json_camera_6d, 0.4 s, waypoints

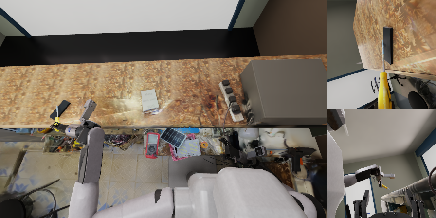R 291 191 706, -79 -40 -47, 10 -84 54, 70. L -507 90 679, -86 0 51, 42 55 72, 23. Camera 1074, -6 -35 -94
{"right": {"position": [0.291, 0.191, 0.706], "rotation": [0.610, -0.380, -0.696, 0.096, -0.835, 0.541], "gripper": 0.070}, "left": {"position": [-0.507, 0.090, 0.679], "rotation": [0.285, -0.832, 0.476, 0.425, 0.555, 0.716], "gripper": 0.023}}

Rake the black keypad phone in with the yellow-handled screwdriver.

{"right": {"position": [0.290, 0.192, 0.706], "rotation": [0.612, -0.383, -0.692, 0.092, -0.835, 0.543], "gripper": 0.070}, "left": {"position": [-0.528, 0.036, 0.679], "rotation": [0.357, -0.875, 0.328, 0.460, 0.470, 0.753], "gripper": 0.000}}
